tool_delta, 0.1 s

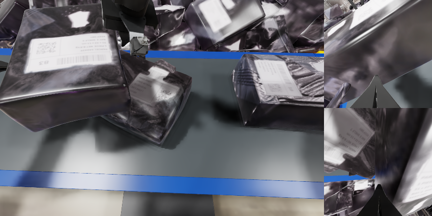R -96 217 312, -41 90 15, -89 -35 -29, 0. L -357 241 255, 88 41 21, -1 47 -88, 0. Base. Camera 469, -1 87 50, 100 1 0

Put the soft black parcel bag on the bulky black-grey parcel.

R501500500500500500500 L500500500500500500500 B501490500
